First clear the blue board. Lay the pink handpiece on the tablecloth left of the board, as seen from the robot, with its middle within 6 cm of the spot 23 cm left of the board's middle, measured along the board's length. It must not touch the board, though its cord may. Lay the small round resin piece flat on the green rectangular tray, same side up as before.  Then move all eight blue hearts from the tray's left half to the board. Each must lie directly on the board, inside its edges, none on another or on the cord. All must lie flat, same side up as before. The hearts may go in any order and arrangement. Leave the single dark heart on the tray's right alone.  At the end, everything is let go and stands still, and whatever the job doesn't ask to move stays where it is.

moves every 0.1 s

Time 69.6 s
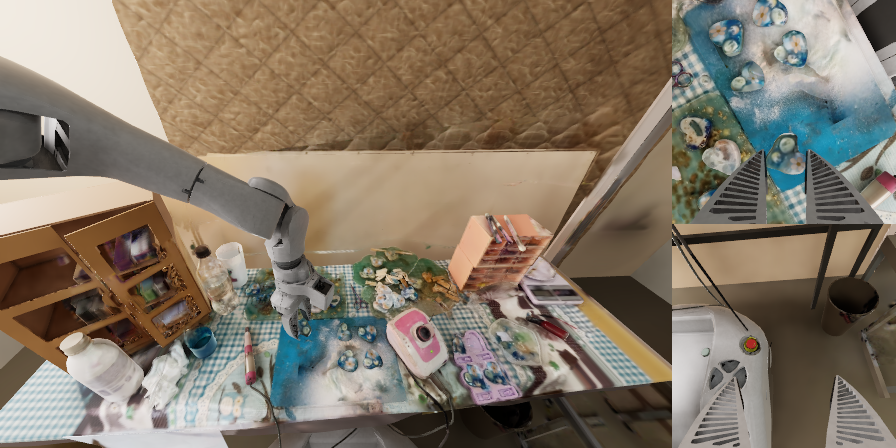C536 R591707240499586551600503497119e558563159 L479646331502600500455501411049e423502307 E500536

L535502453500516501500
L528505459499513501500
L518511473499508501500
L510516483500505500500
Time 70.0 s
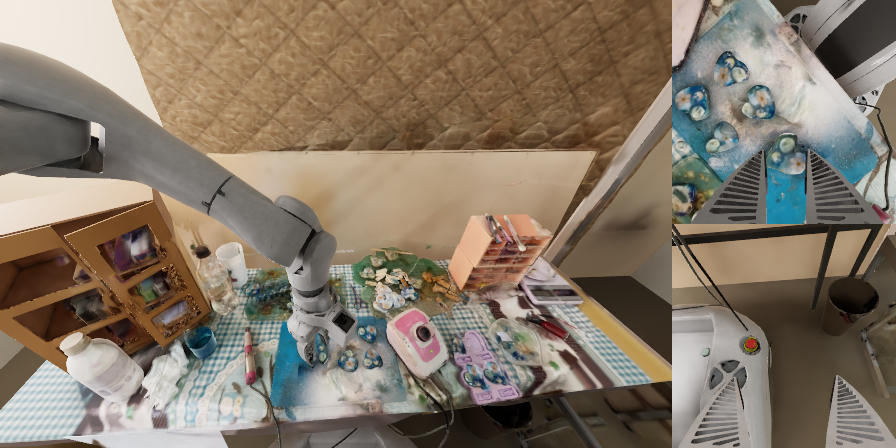C536 R591707240499586551600503497119e558563159 L491648314501600500439501421049e432503311 E500536

L504516492
L501514496
L500509501
L499505502
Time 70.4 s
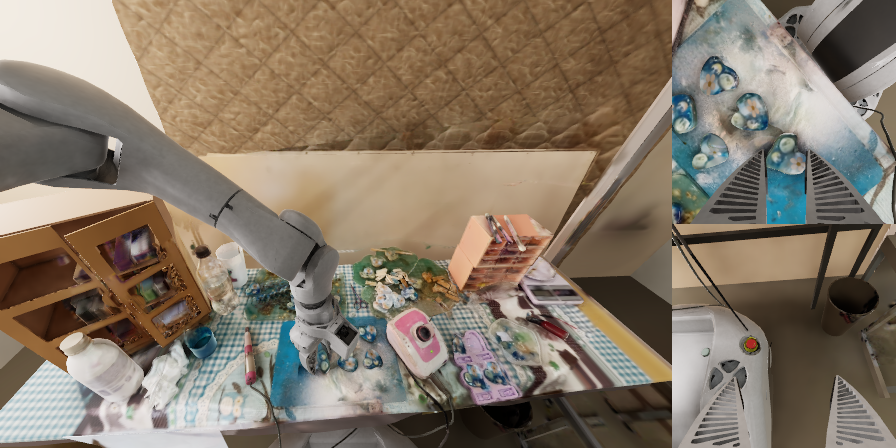C536 R591707240499586551600503497119e558563159 L492652312501600499438500421049e434506312 E500536

L499502503501500500514
L500502502500500500509
L499501502
hold
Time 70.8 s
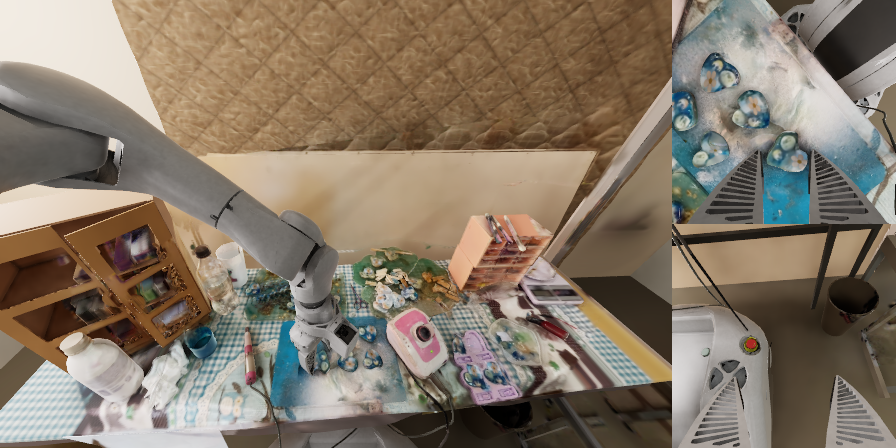C536 R591707240499586551600503497119e558563159 L491652313501600500439501421058e434507312 E500536

hold
hold
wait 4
L500496500
L500491500
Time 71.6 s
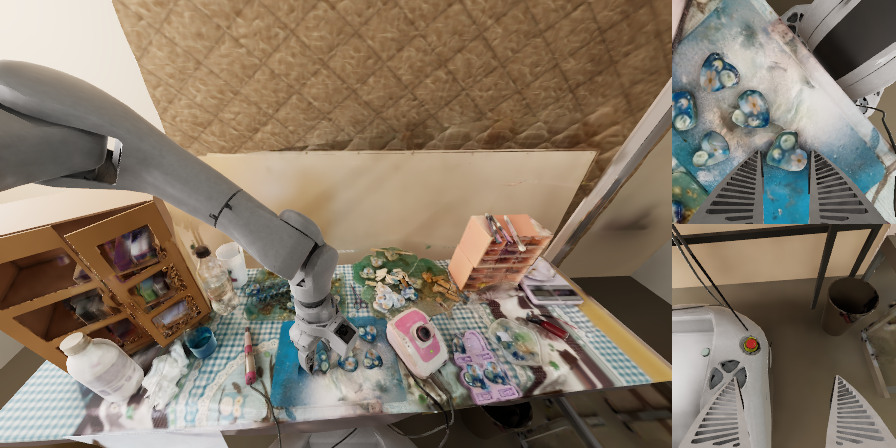C536 R591707240499586551600503497119e558563159 L491652313501600500438500421058e433506312 E500536

L498484502501499500500
L496480504500498501500
L485486514501493502500
L477493524502489502500
